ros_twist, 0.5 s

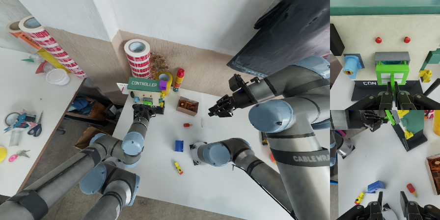R 203 -281 327, -3 55 -84, 76 -53 -37, 33. L 330 38 176, 75 -18 -64, -22 -97 1, 7. Camera 69 6 762, 37 -13 -92, -15 -99 7

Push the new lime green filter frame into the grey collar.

right_twist: {linear: {x: 0.000, y: 0.000, z: 0.000}, angular: {x: 0.00, y: 0.00, z: 0.00}}
right_gripper: {position: 0.033}
left_twist: {linear: {x: 0.008, y: -0.002, z: -0.001}, angular: {x: 0.00, y: 0.00, z: 0.00}}
left_gripper: {position: 0.000}
